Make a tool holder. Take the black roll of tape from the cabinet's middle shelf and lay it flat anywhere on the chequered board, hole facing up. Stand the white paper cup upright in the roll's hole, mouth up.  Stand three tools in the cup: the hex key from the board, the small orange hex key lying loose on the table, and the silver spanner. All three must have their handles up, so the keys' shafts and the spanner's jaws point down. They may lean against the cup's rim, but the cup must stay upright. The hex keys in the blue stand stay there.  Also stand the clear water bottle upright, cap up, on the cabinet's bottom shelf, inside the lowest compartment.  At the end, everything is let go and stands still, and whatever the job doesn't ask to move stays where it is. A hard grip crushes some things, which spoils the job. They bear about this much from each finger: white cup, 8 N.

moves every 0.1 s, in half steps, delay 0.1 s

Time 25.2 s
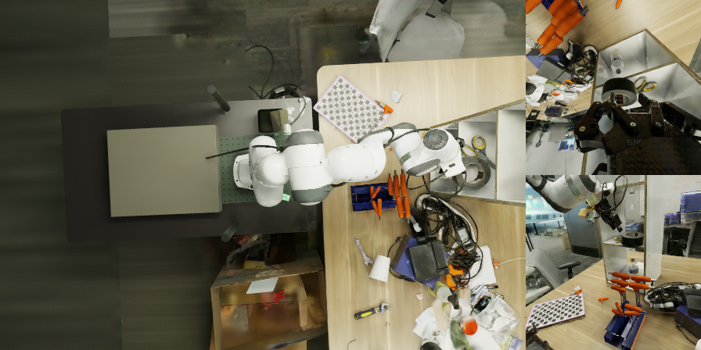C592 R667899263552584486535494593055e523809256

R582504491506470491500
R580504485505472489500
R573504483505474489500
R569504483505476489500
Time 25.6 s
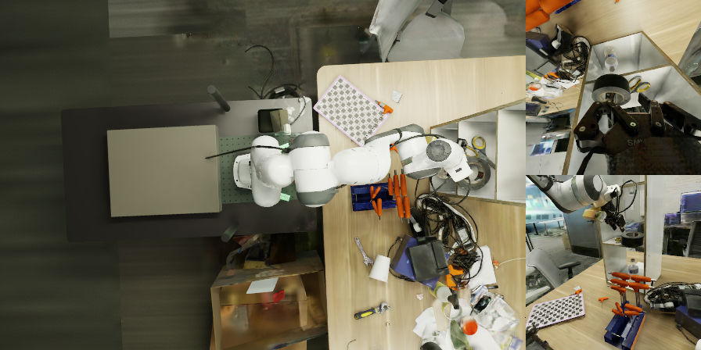C592 R671900264555584495521492597055e527811254

R565504481503478490500
R559500480503486490500
R557500480504486492500
R557502480506484491500
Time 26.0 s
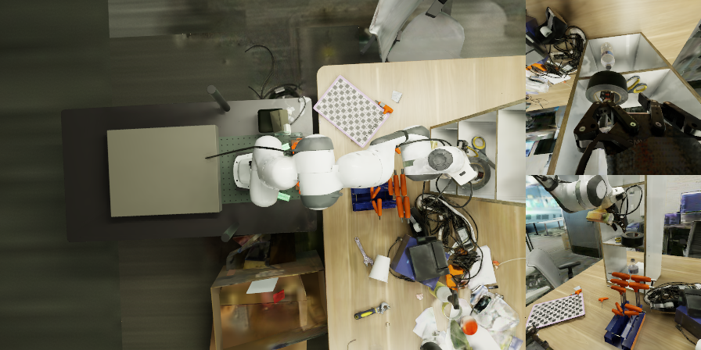C592 R674902264556583502510491599055e530812252

R557502480506480491500
R554500476506488491500
R550496474504496492500
R546494475504502492500
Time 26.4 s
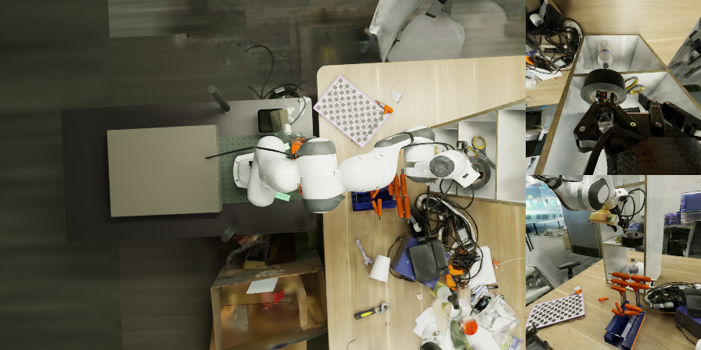C592 R676903264556583508500490600055e531813250

R543492477504502492500
R542490476504504492500
R542490473504504492500
R538494474503504493500
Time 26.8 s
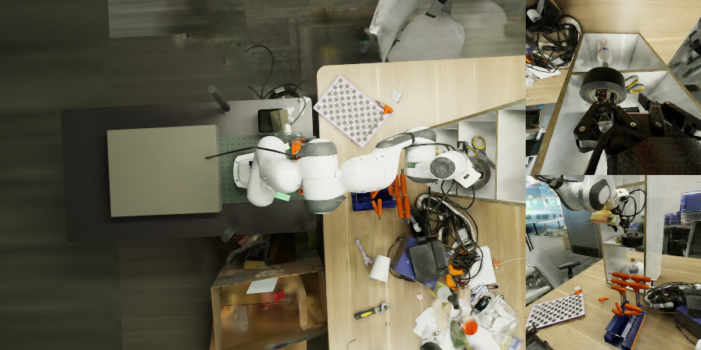C592 R678902263557581509500490599055e533814249

R527498483
R515500494
R507498503
R499496506
